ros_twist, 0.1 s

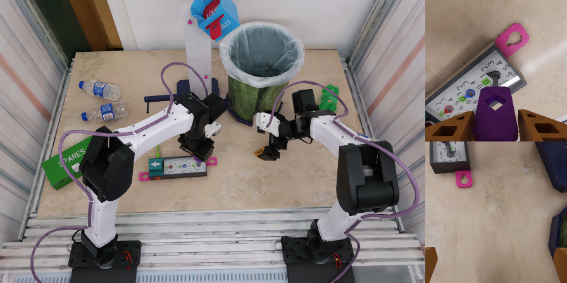R 327 -156 109, 20 70 -69, 98 -14 14, 93. L 276 39 100, 1 0 -100, -56 -83 0, 30. Camera -168 -5 967, 49 0 -87, -2 -100 -1

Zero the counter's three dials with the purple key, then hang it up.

right_twist: {linear: {x: 0.000, y: 0.000, z: 0.000}, angular: {x: 0.00, y: 0.00, z: 0.00}}
right_gripper: {position: 0.093}
left_twist: {linear: {x: 0.000, y: 0.000, z: 0.000}, angular: {x: -0.01, y: 0.01, z: 1.53}}
left_gripper: {position: 0.019}
